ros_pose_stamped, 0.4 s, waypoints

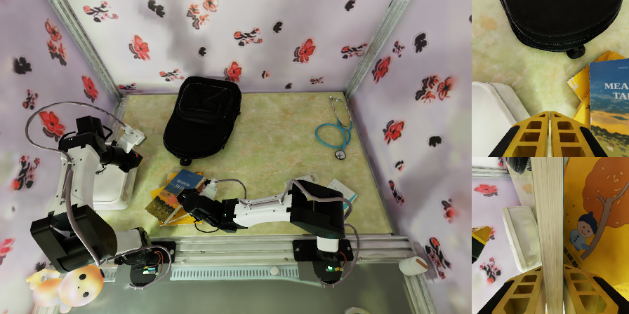R 164 177 96, 52 69 -51, -32 -40 -86, 12. L 285 332 158, 40 -29 -87, -57 -82 2, 0. Camera -116 0 846, 51 -1 -86, -1 -100 0
right_pose: {position: {x: 0.1636, y: 0.1773, z: 0.0960}, orientation: {x: -0.822, y: 0.283, z: -0.154, w: 0.470}}
right_gripper: {position: 0.0119}
left_pose: {position: {x: 0.2850, y: 0.3322, z: 0.1580}, orientation: {x: 0.923, y: -0.289, z: 0.241, w: 0.084}}
left_gripper: {position: 0.0000}

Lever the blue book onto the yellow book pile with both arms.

right_pose: {position: {x: 0.1696, y: 0.1732, z: 0.0978}, orientation: {x: -0.820, y: 0.288, z: -0.172, w: 0.464}}
right_gripper: {position: 0.0000}
left_pose: {position: {x: 0.2849, y: 0.3323, z: 0.1579}, orientation: {x: 0.923, y: -0.289, z: 0.240, w: 0.084}}
